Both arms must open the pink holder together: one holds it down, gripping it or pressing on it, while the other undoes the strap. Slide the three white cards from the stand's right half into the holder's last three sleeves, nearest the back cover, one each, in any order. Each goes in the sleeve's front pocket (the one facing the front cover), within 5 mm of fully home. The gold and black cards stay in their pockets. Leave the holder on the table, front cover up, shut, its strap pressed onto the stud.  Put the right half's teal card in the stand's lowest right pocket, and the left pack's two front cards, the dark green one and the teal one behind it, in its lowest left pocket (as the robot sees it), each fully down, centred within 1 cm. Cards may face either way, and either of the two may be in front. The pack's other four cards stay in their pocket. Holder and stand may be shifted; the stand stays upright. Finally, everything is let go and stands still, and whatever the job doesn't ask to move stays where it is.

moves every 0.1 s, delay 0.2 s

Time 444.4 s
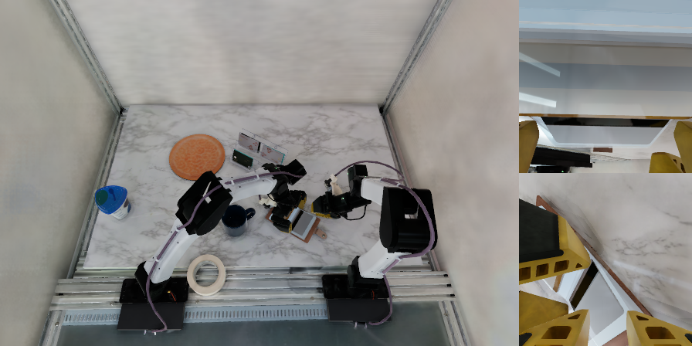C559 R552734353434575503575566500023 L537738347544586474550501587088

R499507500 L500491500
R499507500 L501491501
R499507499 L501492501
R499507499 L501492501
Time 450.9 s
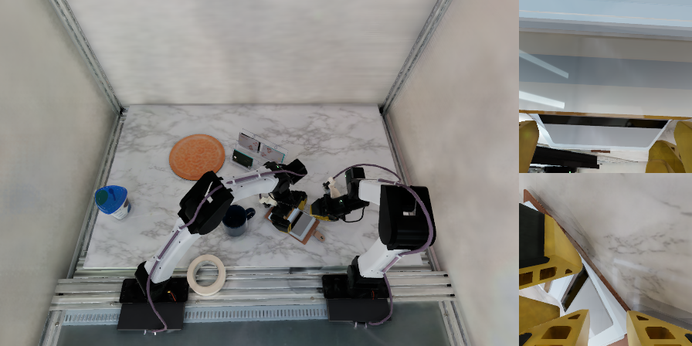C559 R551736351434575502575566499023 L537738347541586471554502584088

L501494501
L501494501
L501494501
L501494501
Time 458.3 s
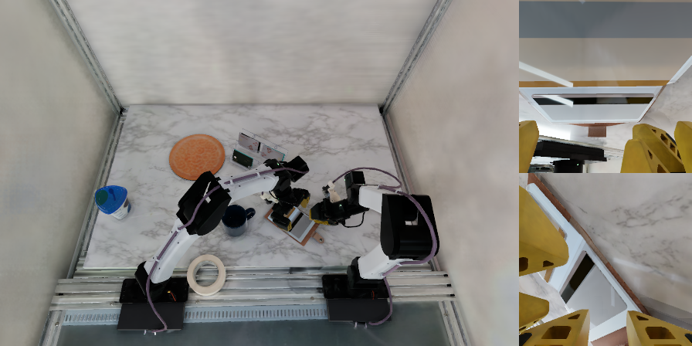C559 R550735347435576502576565499023 L538733347542587473560496580089

R500505499 L495513494496502503500
R500505499 L496512495497501502500
R500505499 L498512495497501502500
R500505499 L498510497
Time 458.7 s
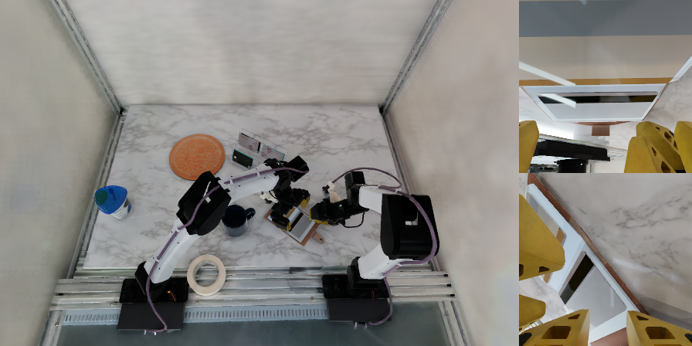C559 R550735347435576503576565499023 L537734347541587471561498579089

R500505499 L498507498
R501505499 L499503498
R501505499
R501505498
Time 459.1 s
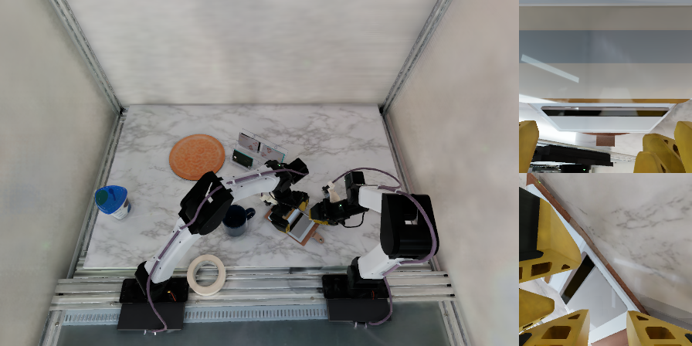C559 R550735347434575503575566499023 L537736346539587469562500579089

R501505498
R501505498 L499501500
R501505499 L499502500
R501505498 L499504500
R501505498 L499505499
R501505499 L498507499
R501505499 L498507499
R501505498 L500505501
R501505499 L502504501
R501505498 L502503501
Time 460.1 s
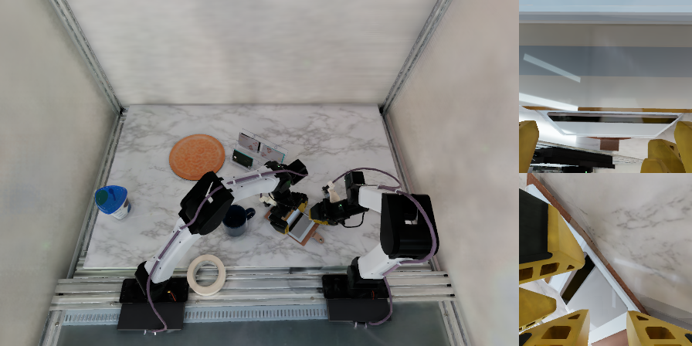C559 R550735347434575502575566499023 L536737345538587468562502579089

R501505498 L502503501
R501505498 L502504502
R501505499 L501503501
R501505498 L501503501
R501505498 L500503501
R501505498 L499503502
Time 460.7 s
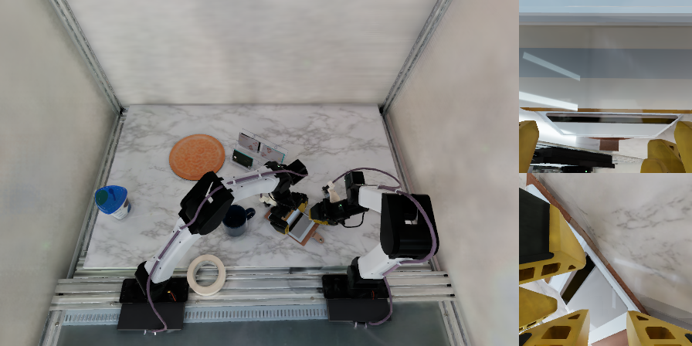C559 R550735347434575503575566499023 L536737345539586468562501579089

R501505498 L499503501
R501505498 L499498501
R501505498 L499492501
R501505498 L499491502
R501505498 L500489503
R501505498 L500489504
R501505498 L501489504
R501505499 L502490504
R501505499 L502492504
R501505498 L502494504
R501505498 L502496504
R501505499 L502497504
R501505499 L502497504
R501505498 L502497504
R501505498 L502497504
R501505498 L502497504
R501505498 L502497504
R501505498 L502497503
R501505498 L500498502
R501505498 L499499501
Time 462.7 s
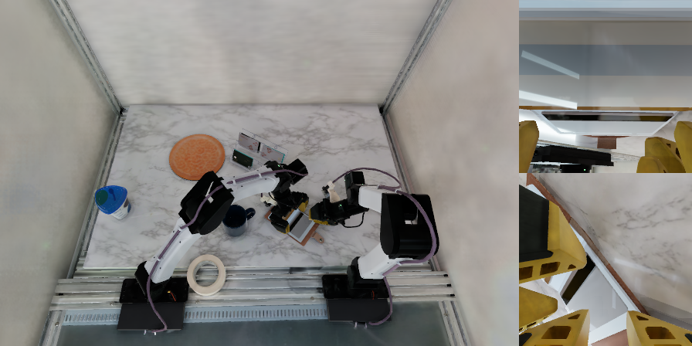C559 R550735347434575503575566499023 L537737346540586468562500579089

R501505498 L498500500
R501505498 L498500500
R501505499
R501505498
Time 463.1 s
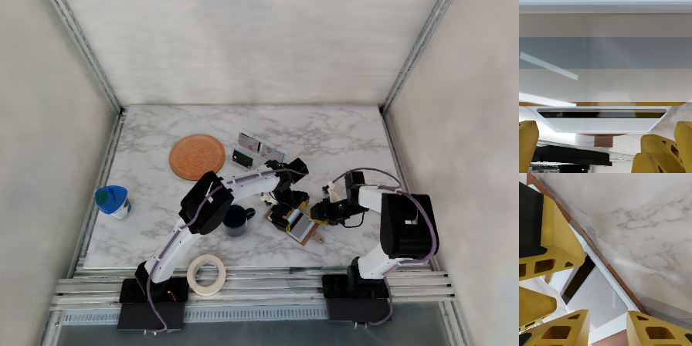C559 R550735347434575503575566499023 L537737346540586469561500579089

R501505498
R501505498
R501505498
R501505498
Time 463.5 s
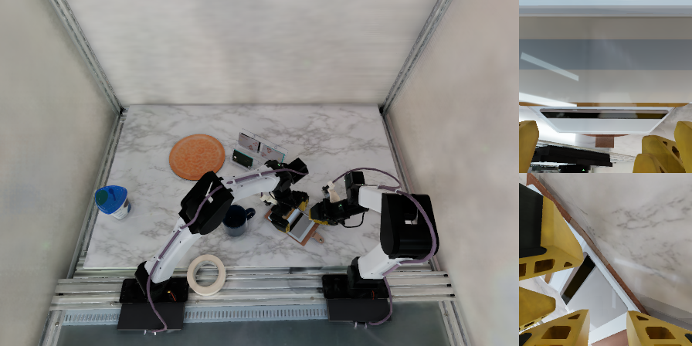C559 R550735347434575503575566499023 L537737346539587469561500579089

R501505498 L500501499
R501505498
R501505498 L499502499
R501505499 L499503499
R501505498 L499505499
R501505498 L499506499
R501505498 L499506499
R501505498 L499506499
R501505498 L499506499
R501505498 L499506499
R501505498 L499506499
R501505498 L500505499
R501505498 L501502500
R501505498
R501505499
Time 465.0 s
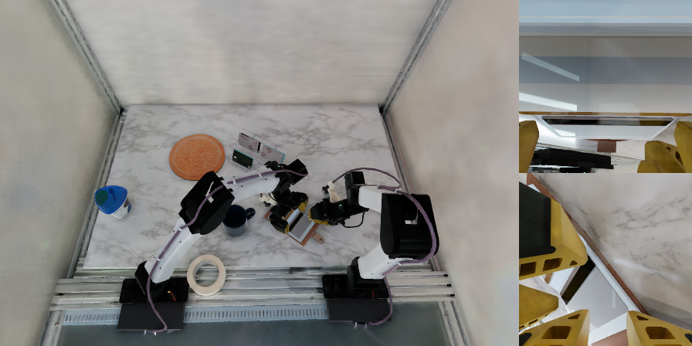C559 R550735347434575503575566499023 L536738346539587469562500579089

R501505498
R501505498
R501505498
R501505498
R501505498 L500501499
R501505498 L500501498
R501505498 L500502498
R501505498 L500502498
R501505498 L500502499
R501505498
R501505498
R501505498
R501505498 L500502499
R501505498
R501505498
R501505498
R501505498
R501505498 L500501499
R501505498 L500501498
R501505498 L501501498
R501505498 L502500498
R501505498 L502500498
R501505498 L502500497
R501505498 L502500498
R501505498 L502500498
R501505498 L502500498
R501505498 L502500498
R501505498 L502500498
R501505498 L502500498
R501505498 L502500498
R501505498 L502500498
R501505498 L502500498500499500492
R501505498 L502500498500499500492
R501505498 L501500498500500500494
